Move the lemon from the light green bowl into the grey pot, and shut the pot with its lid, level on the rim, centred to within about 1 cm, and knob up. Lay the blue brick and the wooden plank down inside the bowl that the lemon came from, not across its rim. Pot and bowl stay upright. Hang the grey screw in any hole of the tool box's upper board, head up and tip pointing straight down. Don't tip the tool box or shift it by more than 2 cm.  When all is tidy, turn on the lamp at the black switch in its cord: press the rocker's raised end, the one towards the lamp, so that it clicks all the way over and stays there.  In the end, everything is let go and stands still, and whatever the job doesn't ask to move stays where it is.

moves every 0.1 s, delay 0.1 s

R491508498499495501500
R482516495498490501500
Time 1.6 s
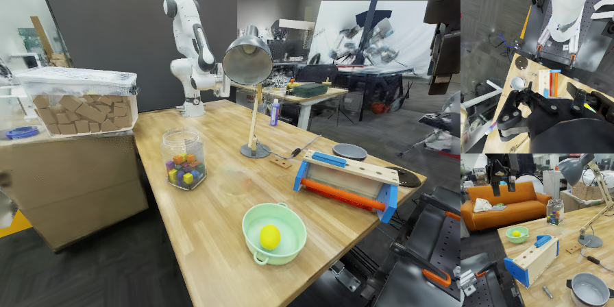C529 R602518345530595509444526421088e673435265

R464531491496480502500
R451543486494472503500
R440554482492466503500
R434559480491463503500
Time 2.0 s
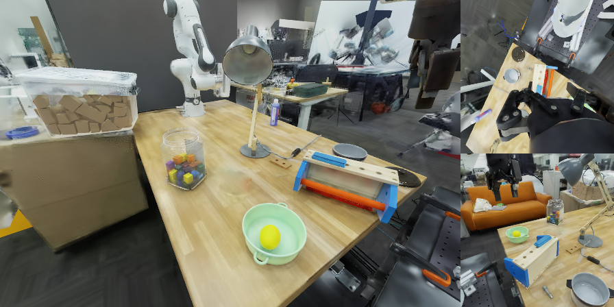C529 R592526343526596513460523411088e671433270

R431562480490462503495
R429563480489461503495
R429563480489461503494
R428562481489461503500
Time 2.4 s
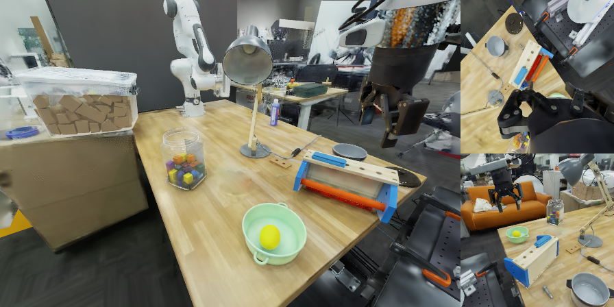C529 R574544337517597514496515401082e660428282

R426561481489461503500
R424560483490460503500
R422561484490460503500
R422563485491460503500
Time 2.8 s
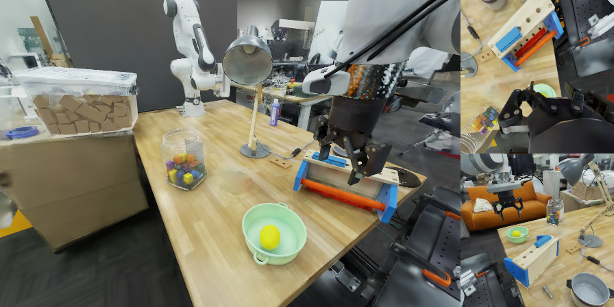C529 R555561331508599509535506406081e640427295

R424562485491461503500
R425560486492462503500
R436551489493468503495
R445542492494474503495
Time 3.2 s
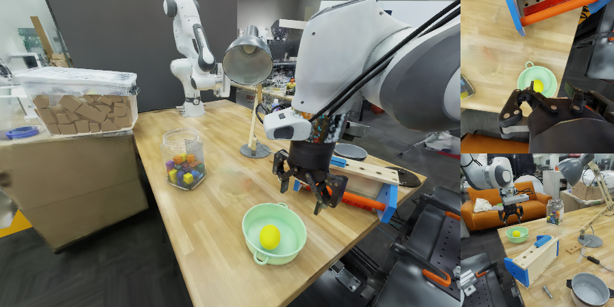C529 R536578326503600503567500426080e619433308

R461526496496483502500
R474513500498490502500
R484503502500494502500
R489498503501496502500
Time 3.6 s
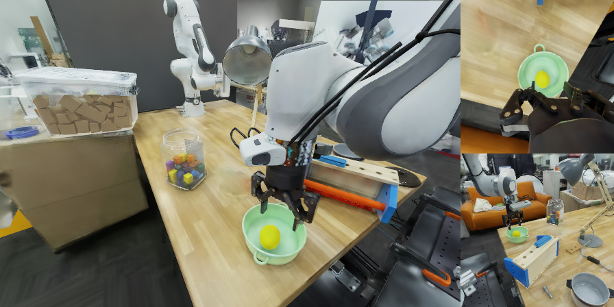C529 R527587323502600498578497437076e608441314

R492496503501497502500
R493497502
R495498502
R497499502
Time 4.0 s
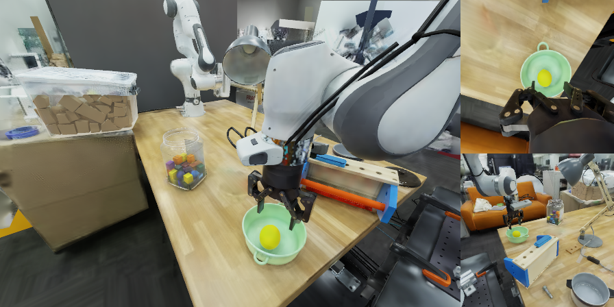C529 R525587324501600499579499439076e608441315

hold
hold
hold
hold
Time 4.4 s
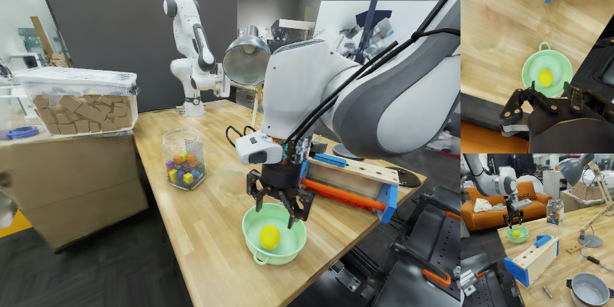C529 R524586324500600499580499440076e608441315

hold
hold
R499509498
R497517498
R496530497
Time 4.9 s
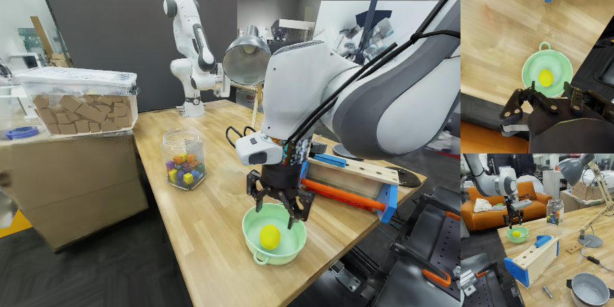C529 R524587324500600499580499440076e607442315

R495540498
R496541499
R496538500
R496531501501503499500
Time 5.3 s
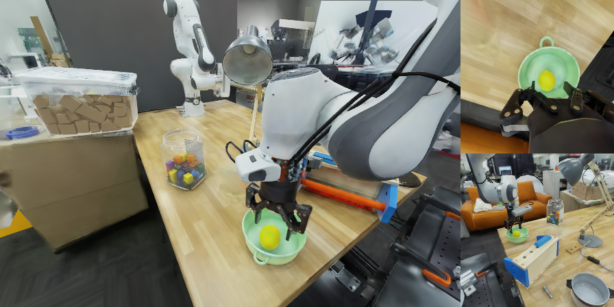C529 R524597323500600498581499442076e602446318

R496524501501503499500
R496514502502503500500
R497507502502503500500
R498502502502503500500
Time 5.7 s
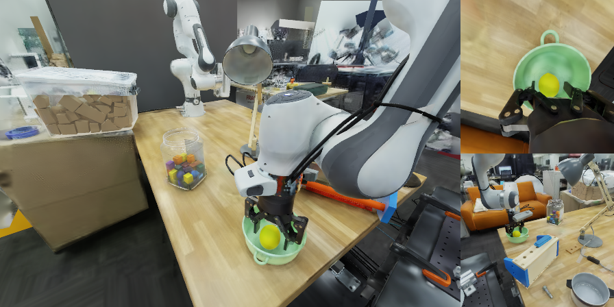C529 R524604323501600497581498442076e598451320

R498500502502503500500
R499499502502502500500
R499499502502502499500
R500500502502502499460
